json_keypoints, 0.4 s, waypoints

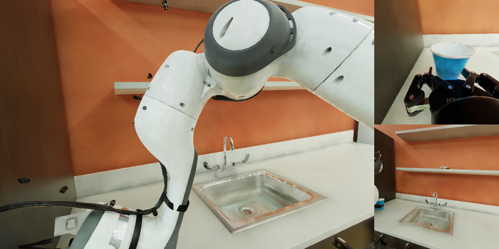R 511 503 48, 96 2 -26, 2 -100 0, 83. Camera -72 422 434, 93 -34 -13, -35 -94 -5
{"arm": {"points": [394.8, 501.3, 79.6, 509.7, 554.6, 47.9, 511.3, 451.6, 47.8]}}

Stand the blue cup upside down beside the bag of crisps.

{"arm": {"points": [395.0, 501.0, 79.4, 510.1, 547.3, 47.7, 511.4, 458.2, 47.7]}}
